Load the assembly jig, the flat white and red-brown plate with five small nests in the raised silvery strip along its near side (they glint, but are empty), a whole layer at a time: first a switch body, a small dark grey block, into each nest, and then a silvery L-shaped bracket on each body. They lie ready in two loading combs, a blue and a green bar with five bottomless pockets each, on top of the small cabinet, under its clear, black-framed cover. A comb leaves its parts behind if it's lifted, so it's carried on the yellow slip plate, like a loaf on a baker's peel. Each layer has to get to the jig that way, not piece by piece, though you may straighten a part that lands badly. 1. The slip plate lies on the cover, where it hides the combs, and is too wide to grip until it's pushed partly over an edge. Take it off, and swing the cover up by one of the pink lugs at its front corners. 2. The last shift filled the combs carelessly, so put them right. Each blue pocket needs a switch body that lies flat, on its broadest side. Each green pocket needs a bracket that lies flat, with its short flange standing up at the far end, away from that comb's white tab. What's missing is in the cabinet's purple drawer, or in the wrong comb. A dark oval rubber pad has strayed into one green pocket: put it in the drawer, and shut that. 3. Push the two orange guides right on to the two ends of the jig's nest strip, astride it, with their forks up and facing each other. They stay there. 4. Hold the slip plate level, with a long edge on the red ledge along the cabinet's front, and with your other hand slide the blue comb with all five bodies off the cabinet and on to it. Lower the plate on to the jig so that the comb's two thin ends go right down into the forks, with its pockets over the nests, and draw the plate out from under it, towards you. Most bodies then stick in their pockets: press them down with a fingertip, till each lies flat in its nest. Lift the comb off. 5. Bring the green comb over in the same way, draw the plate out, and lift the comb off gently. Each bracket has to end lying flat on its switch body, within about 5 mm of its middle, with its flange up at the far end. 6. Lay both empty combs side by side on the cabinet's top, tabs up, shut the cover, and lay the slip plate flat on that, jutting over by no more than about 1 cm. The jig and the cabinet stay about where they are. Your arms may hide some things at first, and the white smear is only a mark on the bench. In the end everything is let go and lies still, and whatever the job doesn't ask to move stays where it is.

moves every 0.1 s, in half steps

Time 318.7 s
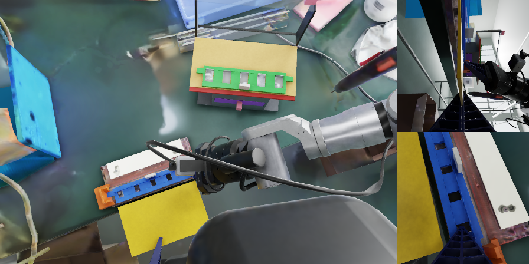C576 R490724279438579496493500600000e586629286 L475724239518500598500400500002e447661168

hold
R498486500
R498474500
R487454501501484496525
R476442505501470494525
